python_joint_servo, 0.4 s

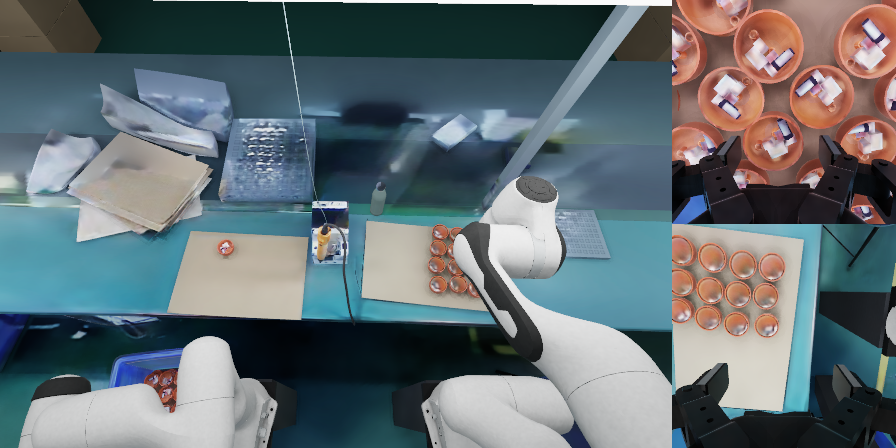R joints -1 -40 -1 -154 0 113 44, 325 -306 304, -2 2 -100, -100 0 2, 85. L joints 100 84 1 -111 0 194 95, -82 686 -345, -2 -1 -100, -63 -77 2, 66. Camera -13 33 1141, 47 1 -88, 1 -100 0
right.servo_j([-0.009, -0.698, -0.016, -2.694, 0.002, 1.970, 0.769])
right.gripper.move(0.085)
left.servo_j([1.745, 1.458, 0.016, -1.938, 0.001, 3.392, 1.650])
left.gripper.move(0.066)

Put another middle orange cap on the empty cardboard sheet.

left.servo_j([1.775, 1.464, -0.001, -1.913, 0.006, 3.375, 1.649])
